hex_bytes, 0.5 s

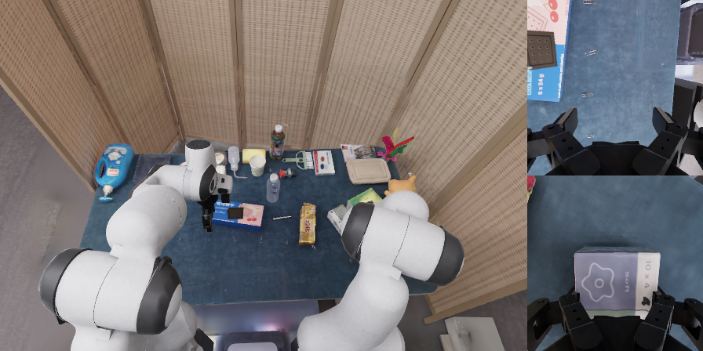R 439 1169 420, 0 100 -2, -87 -2 -50, 65. L -167 999 481, 2 97 -26, 3 -26 -97, 85. Camera 1199, 2 83 56, 100 -2 0

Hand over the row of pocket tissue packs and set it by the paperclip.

7D28553ED7F681080BB45800800800800800800002
